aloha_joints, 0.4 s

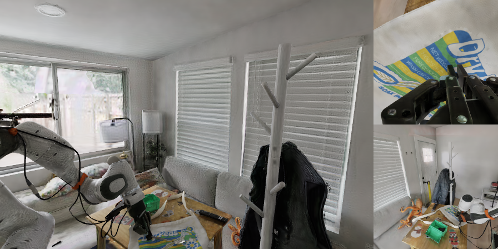R joints -25 -30 26 -163 -17 149 69, 398 -67 28, 22 -37 -90, 83 56 -3, 9. Camera -49 -738 623, 70 71 -13, 71 -70 2
[-0.441, -0.519, 0.461, -2.847, -0.292, 2.593, 1.201, 0.10]

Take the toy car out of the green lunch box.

[-0.447, -0.521, 0.459, -2.870, -0.299, 2.649, 1.198, 0.27]
